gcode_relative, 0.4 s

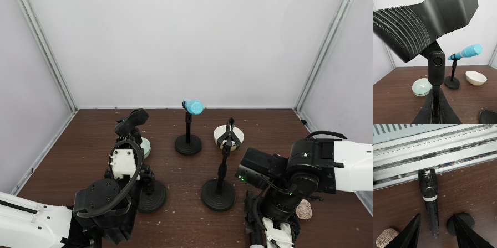R 110 -168 86, -8 13 -99, 22 97 11, 58. L 249 125 211, 100 -5 1, -5 -100 0, 11. Camera -86 8 581, 77 -1 -63, -1 -100 0

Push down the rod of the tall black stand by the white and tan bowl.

T1 G91 G1 X2.2 Y1.1 Z-2.8 A-1.5 B-0.5 C1.2 S59.8
T2 G91 G1 X-0.2 Y0.3 Z0.9 A-0.2 B0.2 C-0.2 S0.0
